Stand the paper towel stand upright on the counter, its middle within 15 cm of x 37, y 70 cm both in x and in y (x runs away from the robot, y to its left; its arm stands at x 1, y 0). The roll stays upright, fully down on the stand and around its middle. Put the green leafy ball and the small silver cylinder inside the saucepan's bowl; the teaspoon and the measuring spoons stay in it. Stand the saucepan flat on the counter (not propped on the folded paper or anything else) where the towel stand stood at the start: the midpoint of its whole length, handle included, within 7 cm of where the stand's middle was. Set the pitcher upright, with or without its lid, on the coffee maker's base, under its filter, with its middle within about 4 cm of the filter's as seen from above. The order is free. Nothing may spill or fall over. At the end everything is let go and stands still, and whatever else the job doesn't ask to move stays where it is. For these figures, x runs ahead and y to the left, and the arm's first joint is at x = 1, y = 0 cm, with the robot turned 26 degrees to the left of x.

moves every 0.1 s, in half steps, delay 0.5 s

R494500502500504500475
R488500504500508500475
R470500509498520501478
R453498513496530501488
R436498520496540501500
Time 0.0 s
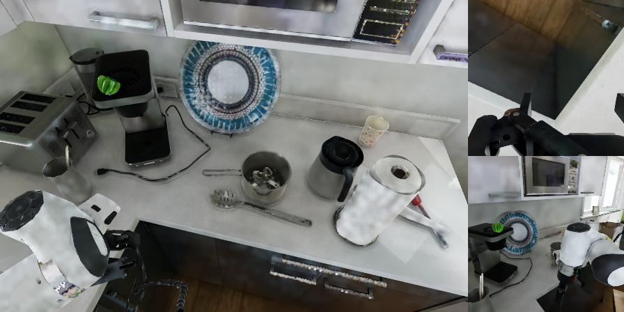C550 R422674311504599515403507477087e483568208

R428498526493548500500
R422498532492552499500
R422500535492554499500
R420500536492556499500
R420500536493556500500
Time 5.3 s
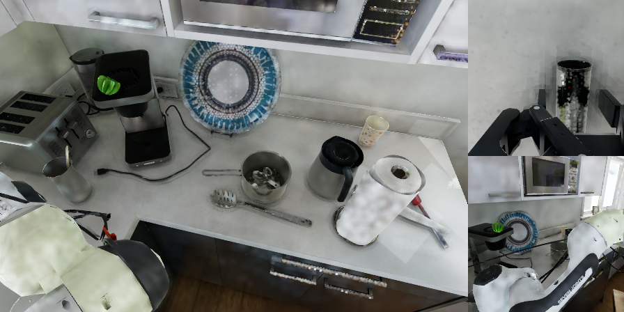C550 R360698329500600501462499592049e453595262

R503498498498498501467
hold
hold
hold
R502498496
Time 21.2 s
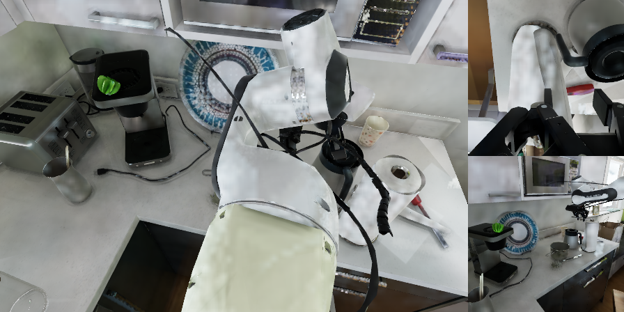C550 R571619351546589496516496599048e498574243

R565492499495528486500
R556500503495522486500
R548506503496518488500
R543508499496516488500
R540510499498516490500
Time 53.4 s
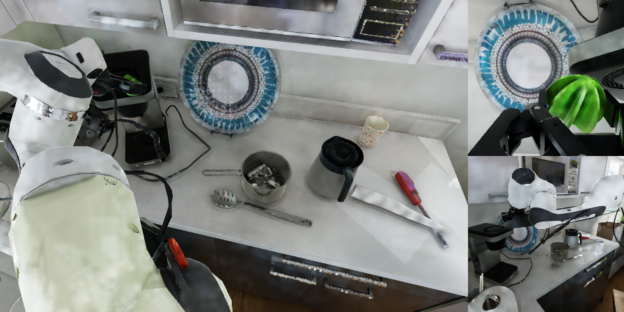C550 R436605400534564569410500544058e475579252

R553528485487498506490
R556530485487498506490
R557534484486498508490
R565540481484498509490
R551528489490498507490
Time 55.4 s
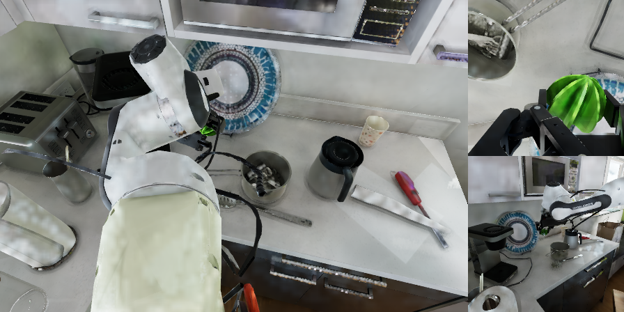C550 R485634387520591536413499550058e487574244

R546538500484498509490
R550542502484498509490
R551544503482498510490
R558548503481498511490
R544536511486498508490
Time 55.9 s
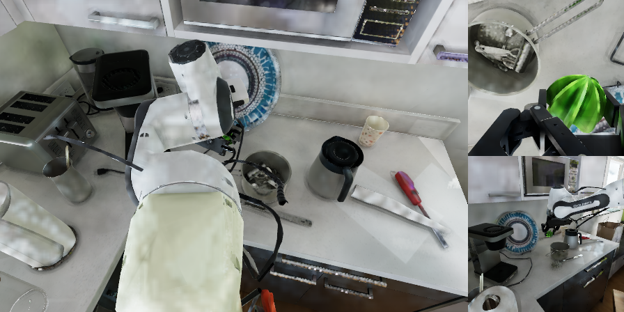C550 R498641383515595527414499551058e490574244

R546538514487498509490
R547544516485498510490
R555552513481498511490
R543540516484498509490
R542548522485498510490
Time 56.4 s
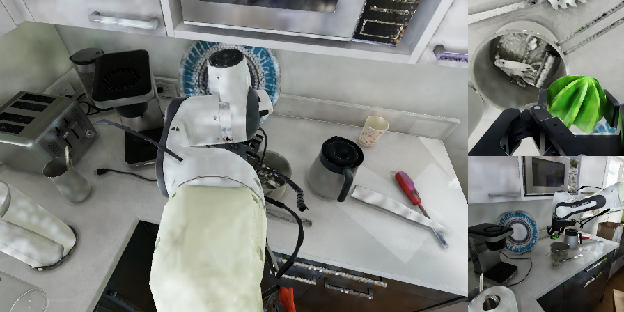C550 R510650379510598518415499553058e493575248

R539556524485498510490
R540562523485498510490
R537576525487498509490
R528582527489498508490
R518574526492496506490
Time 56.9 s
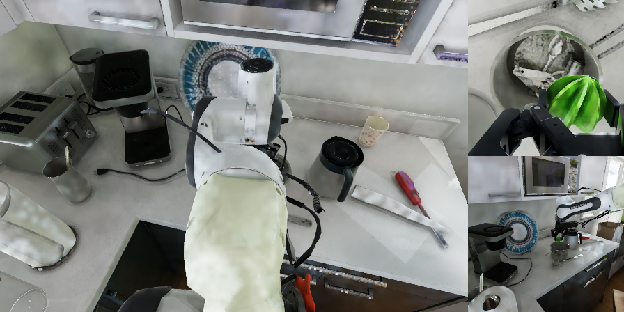C550 R520659377506599509416500554058e497578253

R508566529495496503490
R502554530
R499546530
R498540528
R498536526
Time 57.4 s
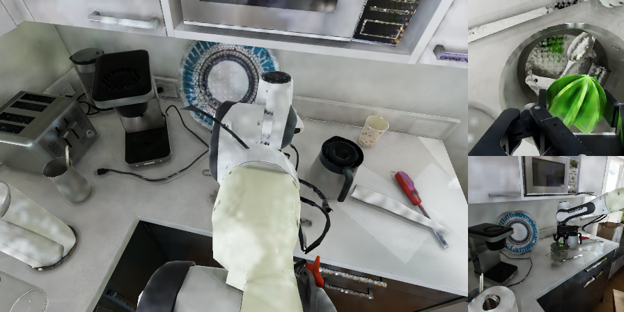C550 R527673377501600500416501555058e501583260

R499532523
R498530521
R497528519
R497526519
R498524518
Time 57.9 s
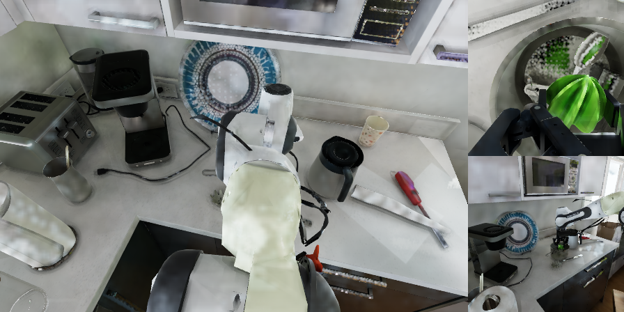C550 R528681378500600499416501555058e502586263

R498522518
R498516518
R498512518
R497510519
R497508519
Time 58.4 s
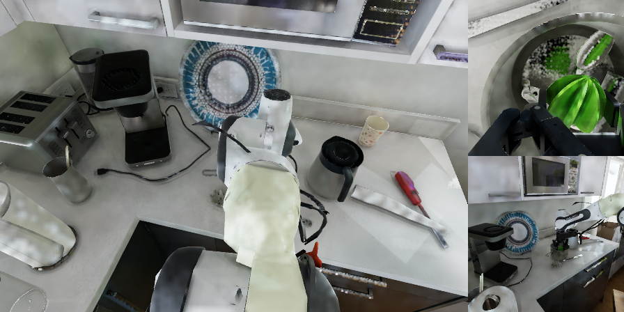C550 R528685378500600499416501555058e503587265

R495508518
R497508517
R498506514
R498502511
R501498509
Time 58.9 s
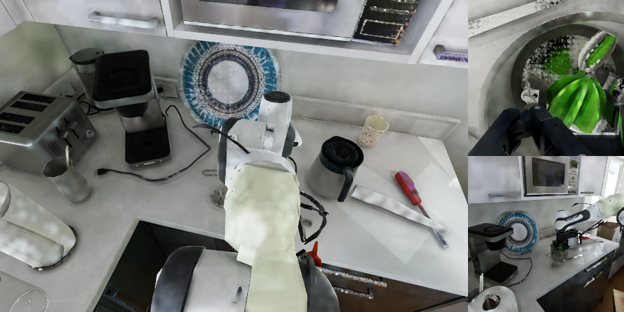C550 R528686378500600499416501555058e503587265

R503496505
R504496502
R503498498
R504500495
R504500495
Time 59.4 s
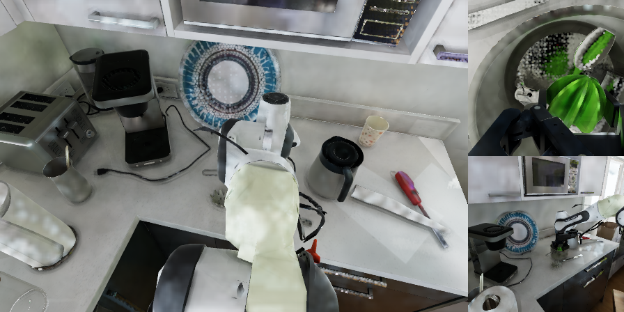C550 R527687380500600500416500553058e503588266

R501500494
R499500496
R498500497
R498500497
R499500496
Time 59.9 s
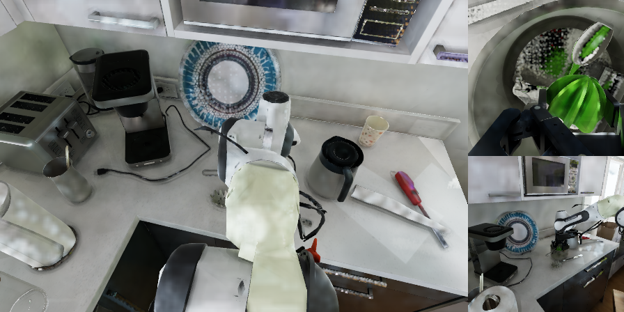C550 R527687381500600501415500553058e503588266

hold
hold
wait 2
R500498500500502500514
R500498500500502500514
R500498500500502500514
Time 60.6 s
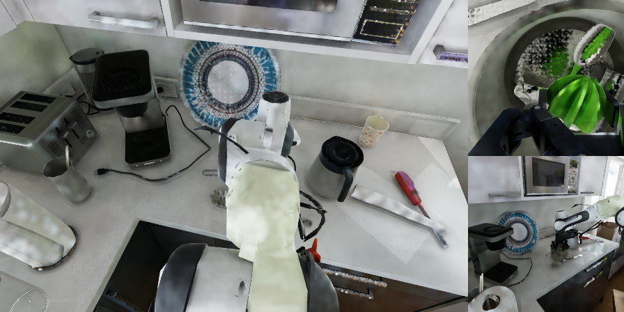C550 R527687380500600500415500553058e503588266

R500498500500502500508
hold
hold
hold
hold
hold
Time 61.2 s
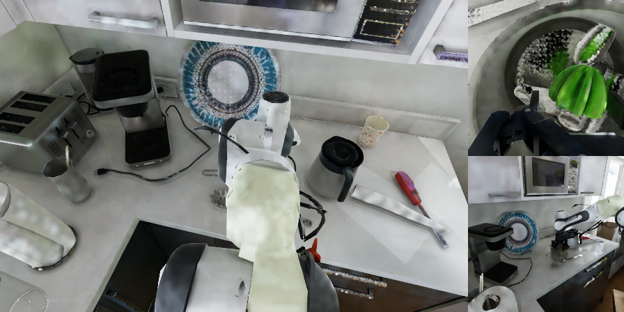C550 R527687380500600500415500553072e503588266

hold
hold
R500494500
R500488500
R500462500
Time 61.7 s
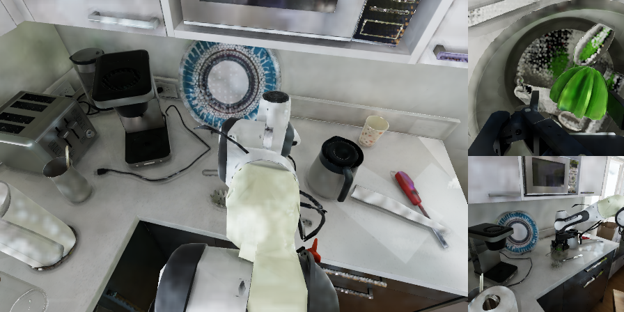C550 R527687380500600500416500554072e503588266

R499440498
R501406494502502499500
R505384489504504499500
R515380480510510493500
R525386473515518490500
R540412463519526485471
R549438451521532481471
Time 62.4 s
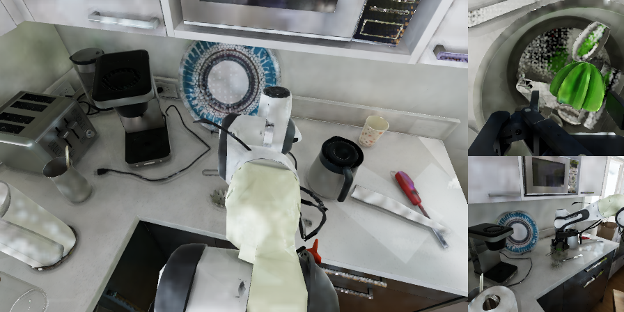C550 R528681381500600500416501554072e503587265

R555466449522534475474
R557482448525536473484
R555492449524538471494
R552494449524538471500
R551496450521536471500
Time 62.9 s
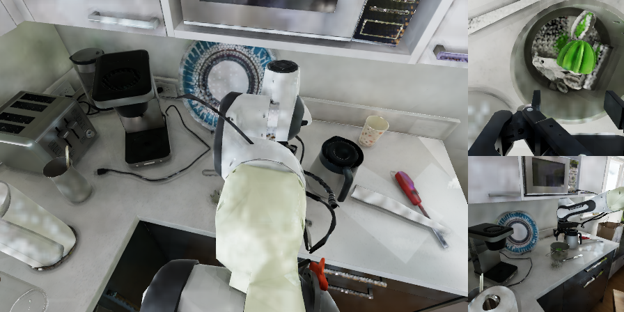C550 R534660379507599507423501564059e501581257

R552494452521536471500
R553496453520536469500
R552496456517536469500
R553498458517536469500
R553500461515534470500
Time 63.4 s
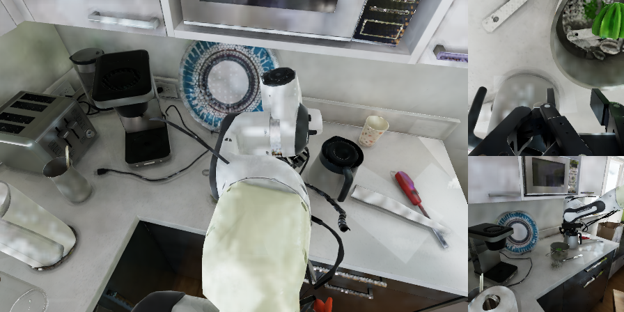C550 R547656372529595515443505582043e498576247

R559506462513534469500
R565510460510534469500
R567522463507530471500
R564530473504526478500
R553536482500520483500
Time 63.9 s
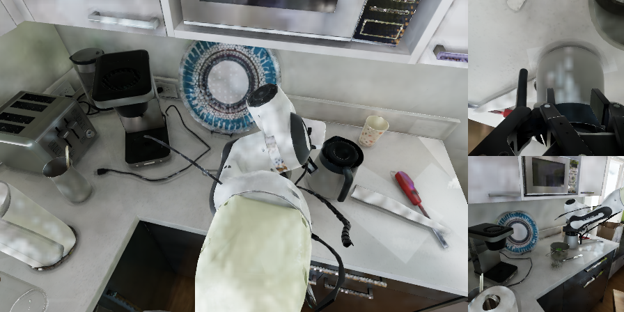C550 R560654365552584512467507594043e497574244

R544536489499514488500
R534532496499508491500
R527526503500504493500
R522522507
R517520507
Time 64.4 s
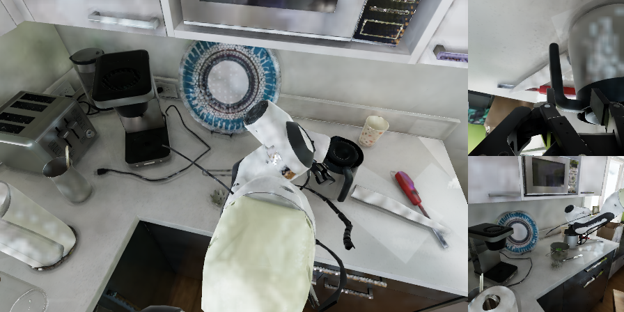C550 R574656358568573503489507599043e498575245

R514518510500500497500
R512518511
R511520512
R512522514
R509520513
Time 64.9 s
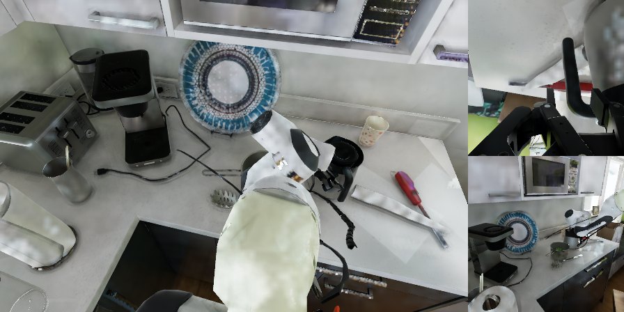C550 R580660355571570499494507600043e499576248

R506516515
R501512516
R500510517501494502500
R499510516501494502500
R499510516501494502500
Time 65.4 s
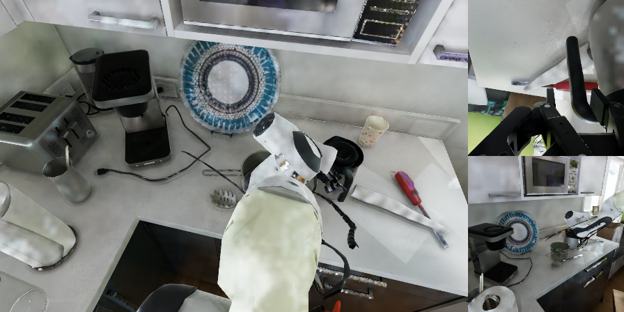C550 R582662355572569497497508600043e500577249

R499510513
R501508509
R501504504
hold
hold
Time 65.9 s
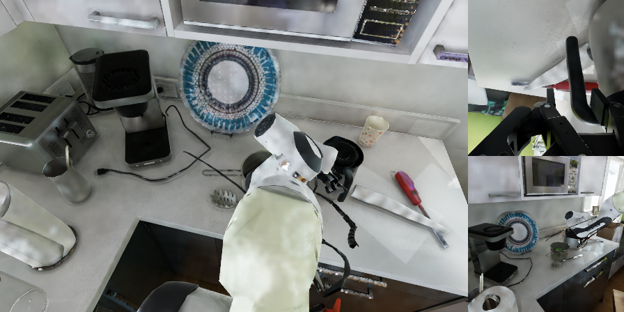C550 R582663356572569498496507600043e500577250

hold
hold
hold
hold
R504504499
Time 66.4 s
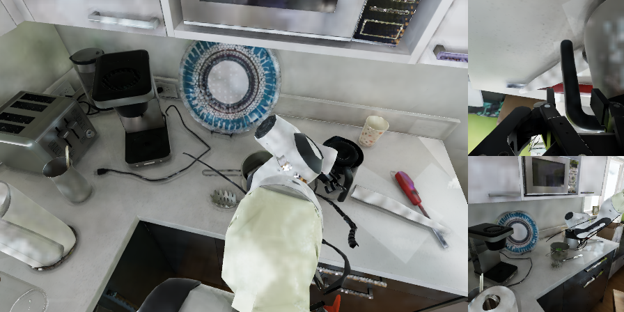C550 R582664357572570499495507600043e501577251

R510508498
R520518498
R529526499
R534534500
R538538503
R536532502
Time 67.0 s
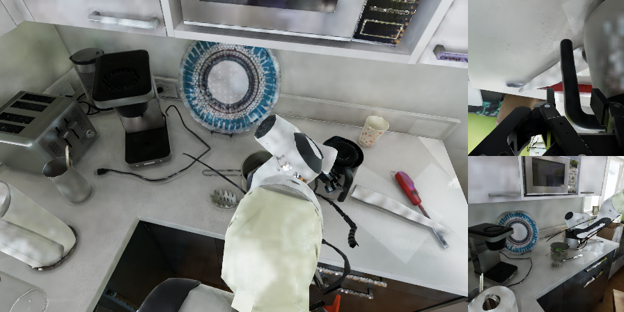C550 R583664357572570499494507600043e501578251

R532526504
R522516507
R515508507
R509504506
R506502505
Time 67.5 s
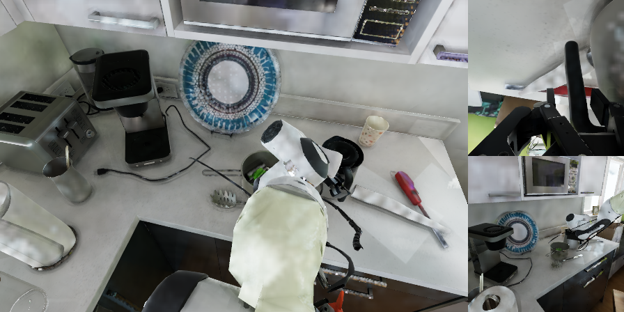C550 R588669356572570499494508599043e502579253

R506502505502502499460
R506502505502502499460
R505502504502502499460
R506504498500502500470
R504504495500502500480
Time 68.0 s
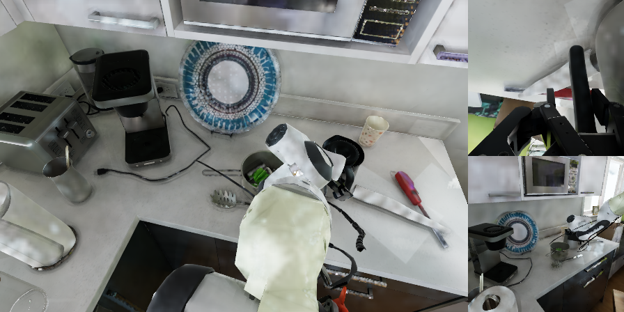C550 R590671356572570499494508599043e503580254

R501504494501502502481
R499504496501502502481
R499504496501502502481
R498504497
R498504497
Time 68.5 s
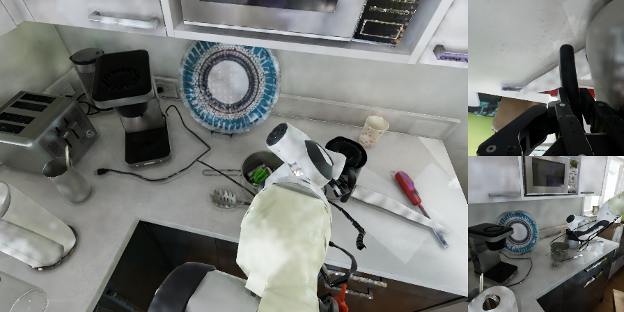C550 R590670357572569500493508599019e504580255

R498504497
R497504495
R496494498
R496486498
R496468498
R496452498
R496442498
R496434498
R494434499
R494436502
R495440503
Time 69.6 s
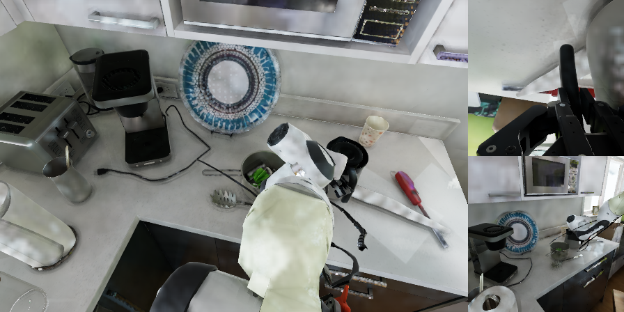C550 R591670357572570499494507600019e504580255

R493442505
R493442505
R493444505
R495448503
R498458504
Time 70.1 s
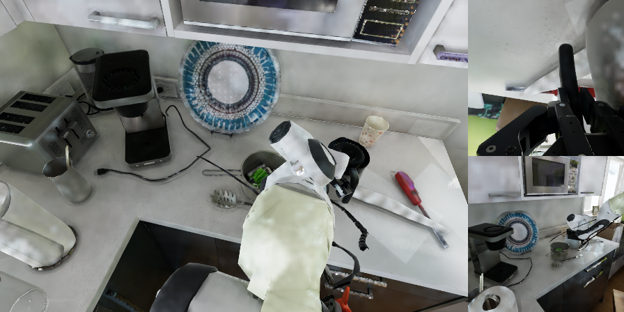C550 R591669356571570498496507600019e504580254

R500476503
R500494503
R500508503
R500512503
R500512503
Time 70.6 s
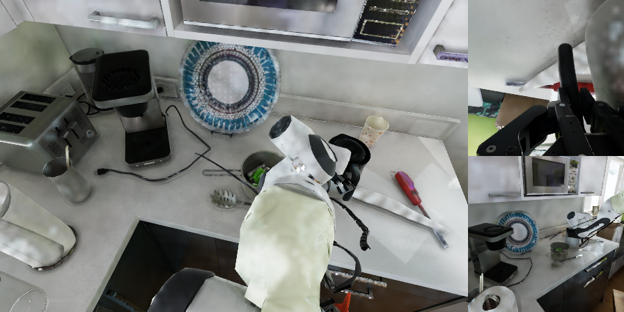C550 R591663356571570499494507600019e503579252

R500510503
R501508502
R501504502
hold
hold
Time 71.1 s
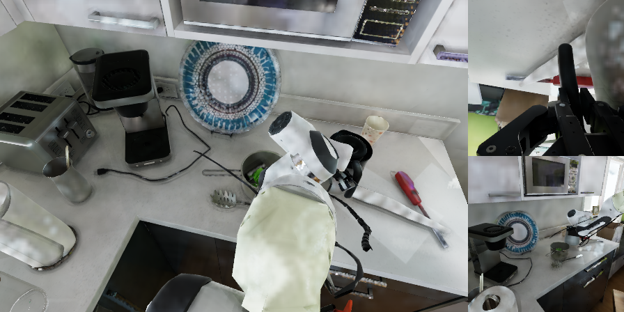C550 R590661356572570499494507600019e503578251

hold
hold
hold
hold
hold
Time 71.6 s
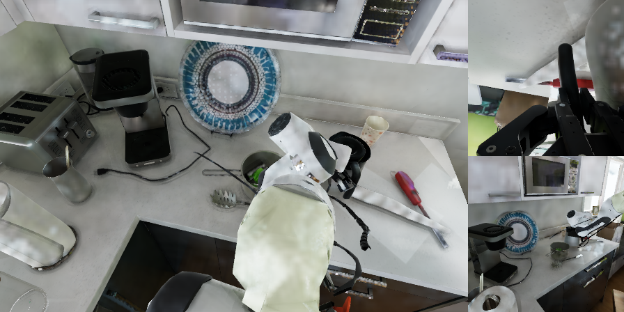C550 R590662356571570499494508599019e503578252

R495488503
R489476505502498499490
R472446509502494499490
R457418508500492500490
R435388509500486500490
R419366506497482500490
R400364504496480501490
R388372500496478501490
R391404498496478501490
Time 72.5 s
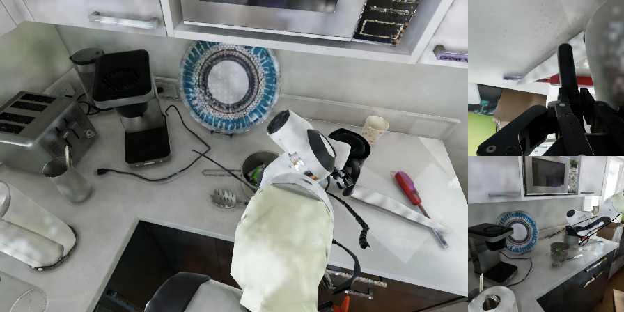C550 R588658359572569501493506600019e501577250

R397432496496478501490
R405454493493480500490
R432478486493484500490
R429488486493484500490
R425490487493482500490
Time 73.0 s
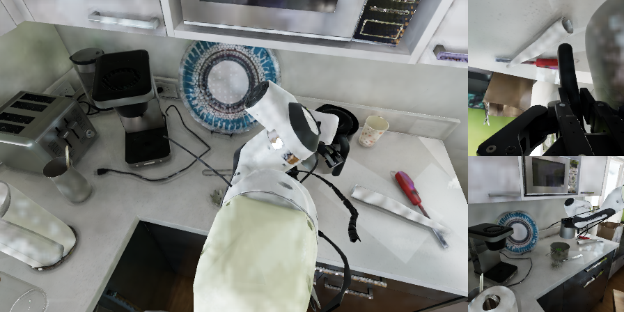C550 R571635363572569510482504598019e496573242

R412488486494482499490
R424488485494484499490
R418488484494484499490
R415492484494482499490
R409492485496482498490
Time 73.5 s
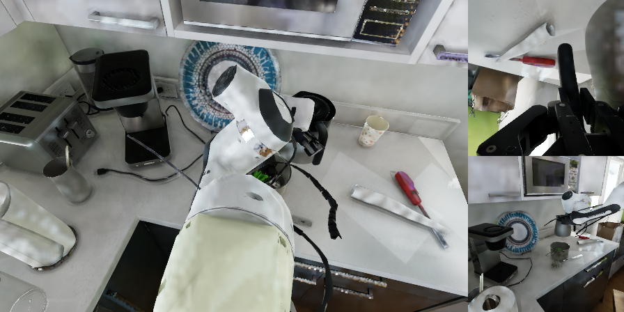C550 R556628364570569516474504596019e493571235

R424494485496484498490
R421496484497484500490
R418496484497484500490
R411496484497482500490
R426496485496486498490
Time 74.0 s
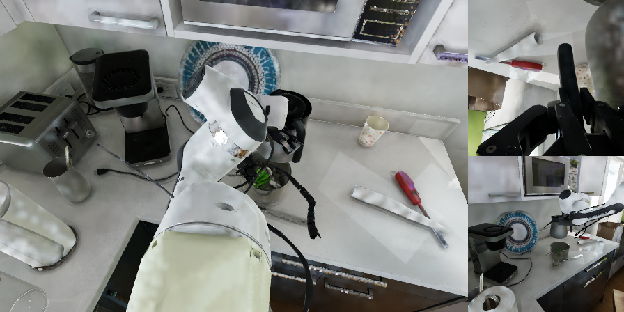C550 R541626365568570522465505594019e490570231

R424498485496484498490
R421498484498484497490
R412500486499484498490
R426500485499486498490
R425500487499486498490
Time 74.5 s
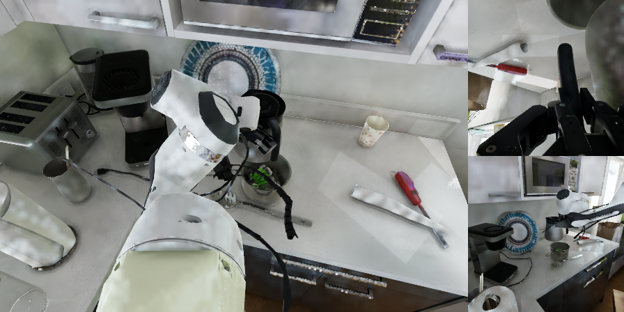C550 R525626366566570528456505590019e488569228

R422500486499486498490
R415500486499486498490
R429500486499488498490
R426502485499488498490
R424504485502488499490
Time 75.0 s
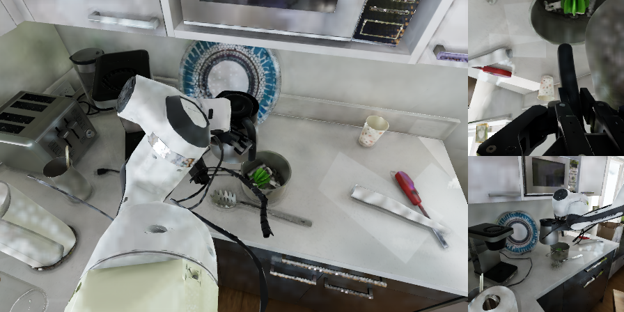C550 R510626366563570534448505585019e486569226

R415508486502486499490
R429506486502488499490
R428510487502488499490
R426514488502488499490
R419518488502486499490
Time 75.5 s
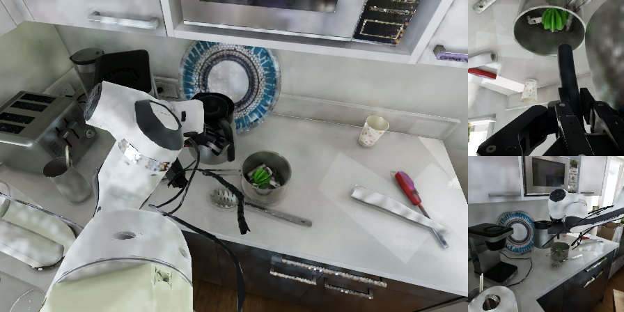C550 R494627367560570539441506580019e485569225

R433516491500488497490
R429522493500488497490
R427526497502486499490
R420532500502486499490
R433528503502488499490
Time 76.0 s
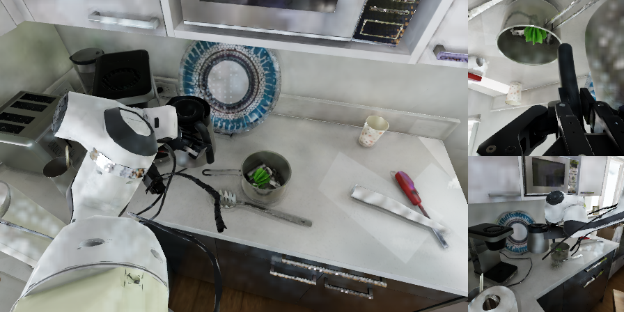C550 R479629366556570544434505575019e483569225

R431532506503486498490
R428532509503486498490
R420536512503484498490
R433528513505486497490
R429528518505486497490
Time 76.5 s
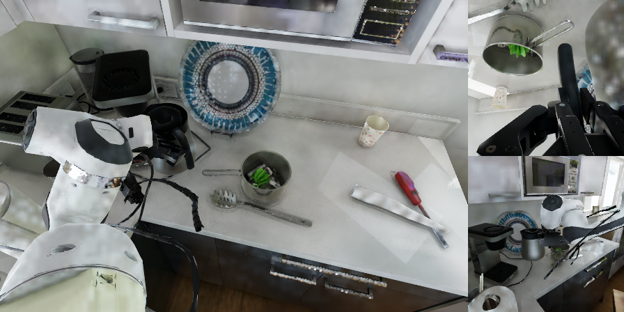C550 R464633364552571547429506570019e482569226

R426526523506484498490
R416526527506484498490
R431518526506486498490
R426518534506488498490
R422516542506488498490
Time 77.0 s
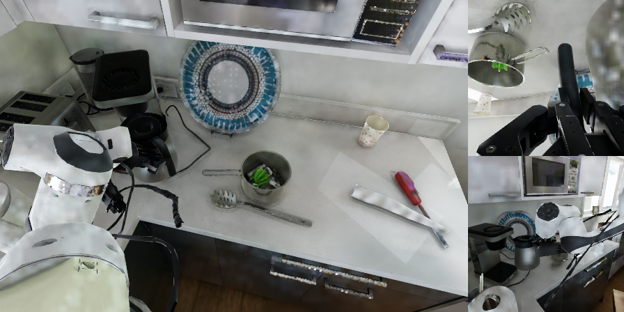C550 R451640363549572550424506565019e480570229

R414516548506486498490
R429512542506490498490
R436514545503492498490
R448512544505494497490
R454510542505494497490
